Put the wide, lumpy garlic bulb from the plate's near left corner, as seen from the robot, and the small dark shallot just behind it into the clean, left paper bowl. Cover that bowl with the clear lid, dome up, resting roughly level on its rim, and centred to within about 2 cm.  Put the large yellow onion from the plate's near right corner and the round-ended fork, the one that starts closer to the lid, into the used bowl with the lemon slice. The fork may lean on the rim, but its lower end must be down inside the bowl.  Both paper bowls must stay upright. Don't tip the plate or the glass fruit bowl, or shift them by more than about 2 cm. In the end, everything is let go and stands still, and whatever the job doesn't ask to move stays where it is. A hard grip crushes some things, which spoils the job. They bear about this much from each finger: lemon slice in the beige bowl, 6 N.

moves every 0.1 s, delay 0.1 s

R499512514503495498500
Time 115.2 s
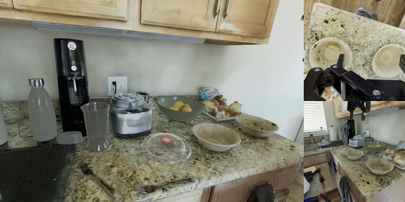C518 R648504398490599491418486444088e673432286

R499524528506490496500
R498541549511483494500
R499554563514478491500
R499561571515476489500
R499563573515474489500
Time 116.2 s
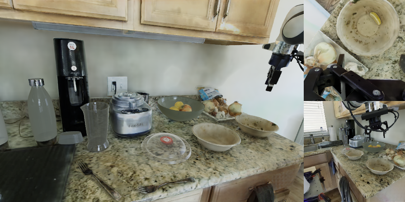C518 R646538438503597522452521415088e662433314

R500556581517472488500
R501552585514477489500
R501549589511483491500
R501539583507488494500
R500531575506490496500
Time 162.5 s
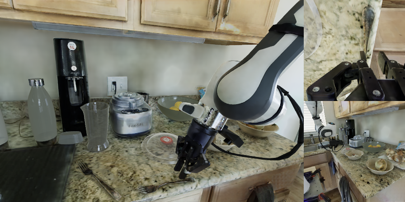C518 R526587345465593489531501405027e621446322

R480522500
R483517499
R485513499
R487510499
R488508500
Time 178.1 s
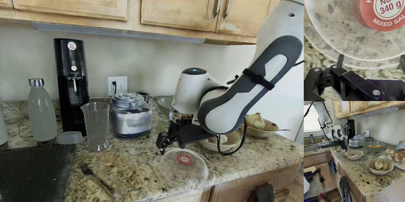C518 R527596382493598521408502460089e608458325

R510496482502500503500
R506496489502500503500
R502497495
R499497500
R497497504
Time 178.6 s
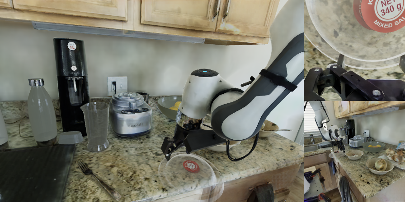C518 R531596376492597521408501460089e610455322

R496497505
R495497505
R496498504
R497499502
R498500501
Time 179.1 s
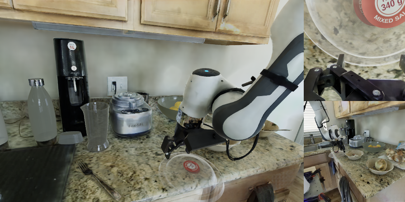C518 R530595377491597522408500460089e610454321

hold
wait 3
R499482501
R499463502
R500449494503497496460
R504441484506493491460
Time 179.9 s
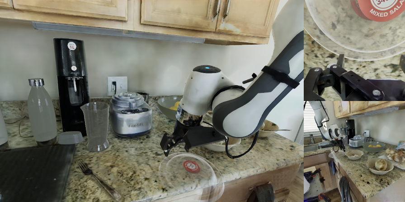C518 R529589378490597524408500460087e612452319

R507455468511487484460
R510472456515483480468
R512489449517481477477
R513498448518480476487
R512501451519479476500
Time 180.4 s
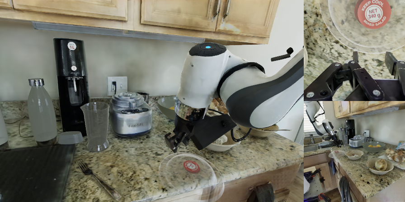C518 R530578365502592539420525445046e617446310

R510499455520479476500
R509499456520479477500
R507500456520479476500
R506501455520479476500
R504502455521478476500
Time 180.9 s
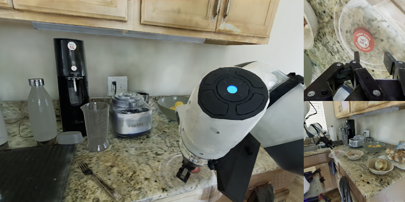C518 R535577344513575565453562437045e614447296

R501503456521478476500
R499504456521478475500
R498513463524483477500
R496521469527487479500
R494536479531493483500
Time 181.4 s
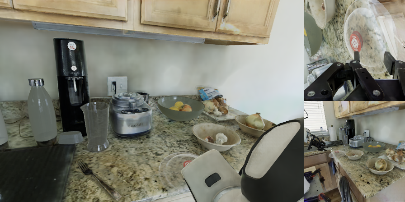C518 R537578327510550586486586452045e607456283

R492549486535497487500
R491551492532500491500
R490550494529501494500
R490535497519502496500
R491520499511502497500
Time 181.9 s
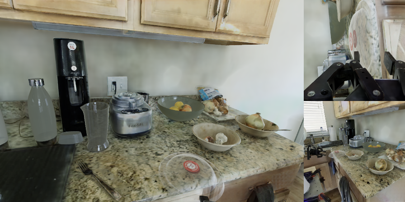C518 R538591324509517598497598483045e596477270

R492508499505503498500
R494500499502503498500
R497498498501503498500
R500500498500503497500
R502503498500503497500
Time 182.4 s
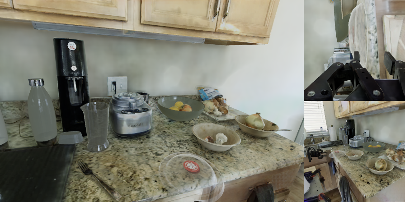C518 R534593324509510599496599490045e593486266

R504506498499502497500
R504506499499502497500
R504505499
R502502500
hold
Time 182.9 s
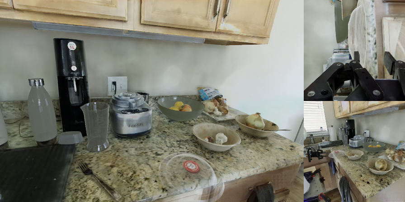C518 R535595323511510599499600490045e592487266

hold
hold
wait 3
R502501508
R503502517
R503503522
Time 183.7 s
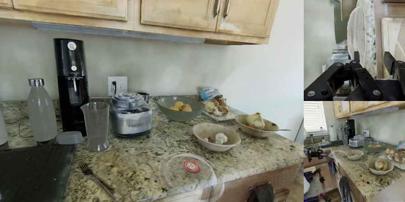C518 R535595324512510599499599490045e592488267

R503503524
R502503524
R500502523500497501500
R499502516500496501500
R498501510499496502500
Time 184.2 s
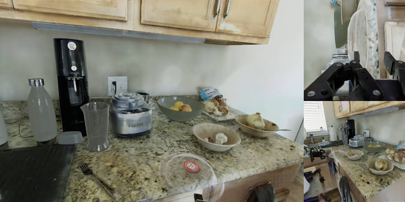C518 R537595332515509598500600491045e591488270

R497501506499496502460
R497501504499496502460
R497500504499496502460
R497500504499496502467
R499499503500497502477
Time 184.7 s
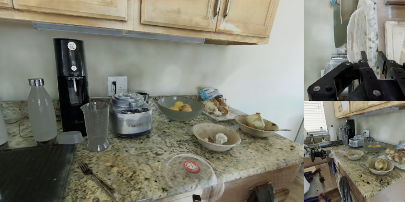C518 R536596332514510599500599490014e591487270

R500498502500498502486
R500498500500499501491
R500498499500499501492
R500499499500499500492
hold
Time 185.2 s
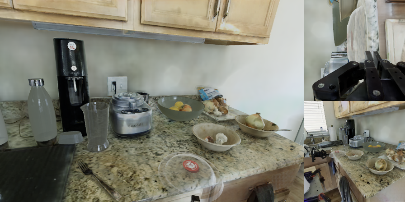C518 R537595333512511599499599489008e591486270

hold
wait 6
R499483500
R500466500
R500446500
R502430499
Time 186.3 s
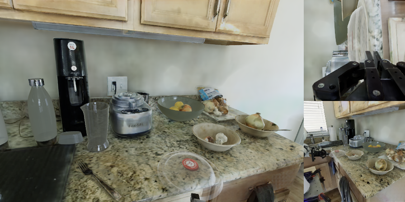C518 R535591333511511599498599490008e593481271

R507423502
R512421506
R528441524
R542460541500501497493
R554480554500500497493
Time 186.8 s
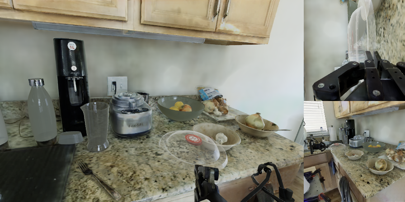C518 R539567338511510599497599490008e601465276

R557494561
R558500563
R557500562
R555499560
R553498559
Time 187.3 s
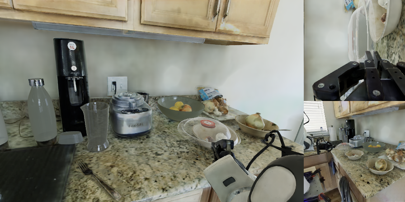C518 R559567362511509599500600491008e606455285

R550499556
R548500553
R535508539
R523516526
R509521512
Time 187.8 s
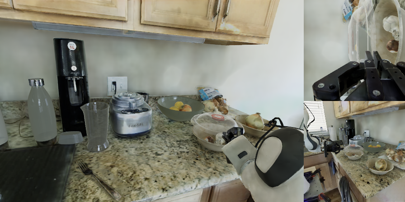C518 R575569379512510599500599490008e609452292

R500523505
R495520503
R493517503
R491512504
R491509505
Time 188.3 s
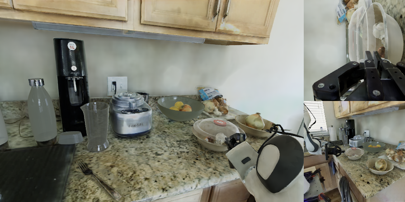C518 R578576380511512599500599488008e605455293

R491506505
R492505505
R492504505502501501514
R493503505502501501510
R493503505502501501510
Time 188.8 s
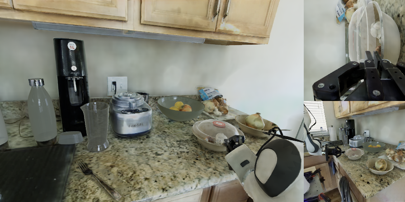C518 R578577381511511599500599489016e604457293

R493502505
R494502504
R496500503
hold
hold
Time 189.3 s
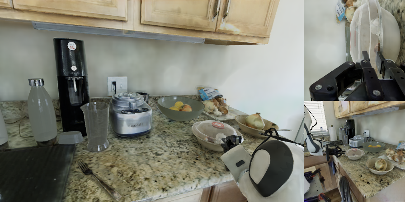C518 R576578382511510599499599490018e602458293

hold
R502500499
R502500499
R502500499
R502500499
R502500499
R502500500
hold
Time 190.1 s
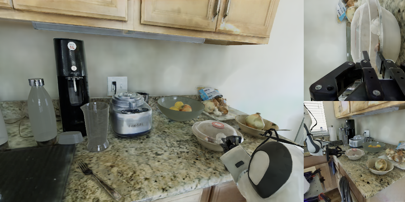C518 R576578382511510599499600490018e602459293

hold
R501499496
R500499493
R499500489499500499518
R498499487500500499518
R497499485500499499516
R496501483500499499507
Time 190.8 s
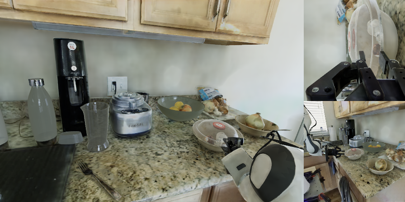C518 R576579379512510599498599490036e602459292

R495497475
R494492466
R492475462
R491458461
R492448468
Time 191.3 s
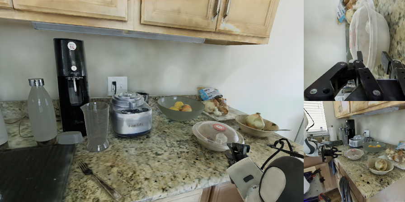C518 R575577368512509599498600492036e604457289

R496444474
R501457484497500498500
R505472491497500498500
R506484496497499498500
R505491497498499498500
